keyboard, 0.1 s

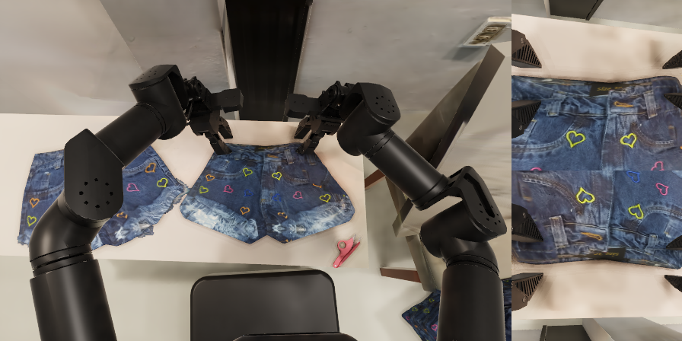R 131 884 319, -29 95 -13, -5 12 99, 39. L -84 882 318, 29 95 -12, -3 -12 -99, 41. Camera 913, 0 97 26, 100 0 0

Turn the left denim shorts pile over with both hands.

R> d1 f1 L> a1 w1
